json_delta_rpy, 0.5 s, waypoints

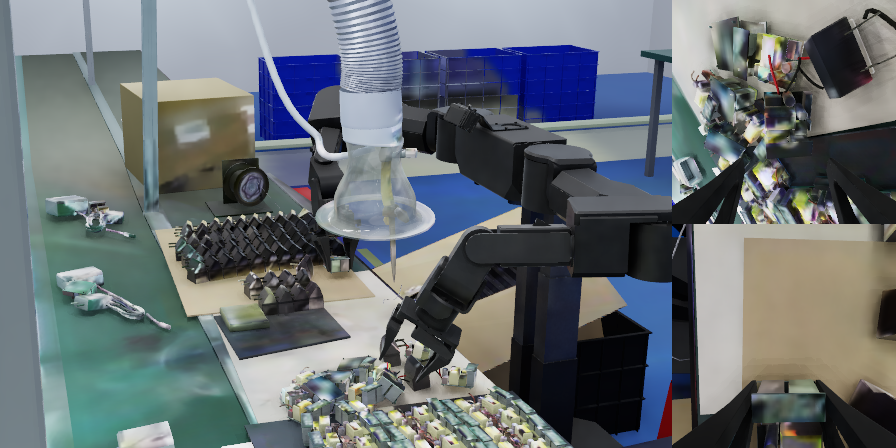R 296 -162 27, 0 39 -92, 100 1 0, 44. L 378 421 66, 42 -25 -87, -76 42 -49, 63. Camera 902 1748 728, -29 -91 -29, -95 30 0

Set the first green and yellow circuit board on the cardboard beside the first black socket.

{"right": {"position": {"x": 0.6, "y": 3.1, "z": -6.3}, "rotation": {"roll": -0.5, "pitch": 0.4, "yaw": 0.5}, "grip": 0.29}, "left": {"position": {"x": 0.1, "y": -0.1, "z": 0.0}, "rotation": {"roll": 0.0, "pitch": -0.1, "yaw": 0.0}, "grip": 0.65}}
